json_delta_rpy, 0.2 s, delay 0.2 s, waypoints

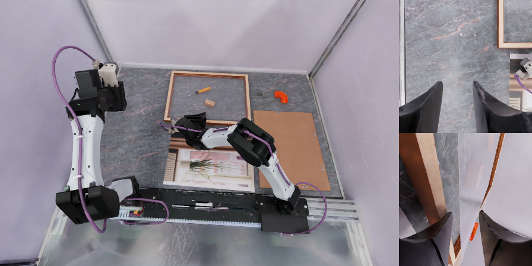R 393 39 47, 90 -1 -43, 43 2 90, 33. L 299 354 268, 76 0 -65, 1 -100 0, 37. Camera -166 33 910, 48 2 -88, 6 -100 1

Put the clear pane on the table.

{"right": {"position": {"x": 16.6, "y": -3.5, "z": 14.9}, "rotation": {"roll": -0.2, "pitch": -7.5, "yaw": -0.2}, "grip": 0.38}, "left": {"position": {"x": 0.2, "y": -0.5, "z": 0.8}, "rotation": {"roll": -0.4, "pitch": 0.1, "yaw": -0.1}, "grip": 0.43}}
